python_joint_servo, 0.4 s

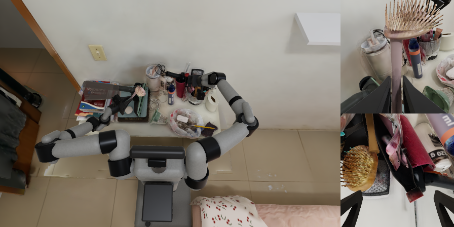R joints -68 52 -58 -87 -73 -45 -19, 563 -181 269, 52 25 -81, -17 97 19, 90. L joints -31 97 -59 -126 47 -37 -10, 409 202 291, 70 -70 -12, -71 -67 -23, 15. Camera -176 -39 1235, 47 1 -88, 4 -100 1
right.servo_j([-1.180, 0.906, -1.012, -1.521, -1.283, -0.780, -0.326])
right.gripper.move(0.090)
left.servo_j([-0.541, 1.697, -1.034, -2.202, 0.817, -0.642, -0.168])
left.gripper.move(0.015)

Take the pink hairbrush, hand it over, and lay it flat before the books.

right.servo_j([-1.123, 0.901, -0.980, -1.451, -1.581, -0.783, -0.079])
left.gripper.move(0.000)
